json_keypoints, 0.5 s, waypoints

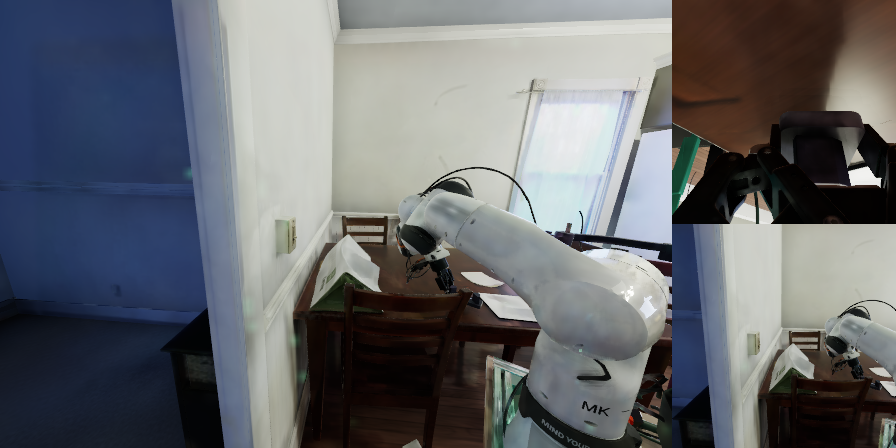R 596 237 49, -7 -49 -87, 99 -14 -1, 61. Camera -464 152 570, 80 55 -22, 57 -82 2
{"arm": {"points": [605.1, 296.0, 153.0, 556.4, 242.6, 49.0, 636.4, 231.6, 48.6]}}

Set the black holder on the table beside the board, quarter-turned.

{"arm": {"points": [612.5, 290.7, 114.7, 547.5, 242.3, 11.0, 653.2, 220.5, 11.1]}}
